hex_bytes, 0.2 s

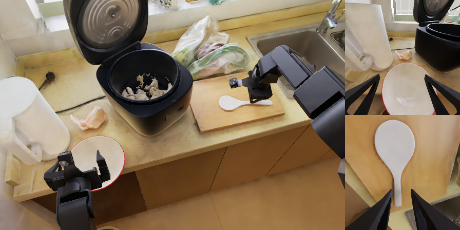R 294 719 568, -2 99 14, -2 -14 99, 40. L -253 626 278, -26 34 90, 96 1 28, 99. Camera 773, 0 83 56, 100 0 0

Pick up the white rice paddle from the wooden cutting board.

7F97ED8398017FA8009AC80080080080080080002C
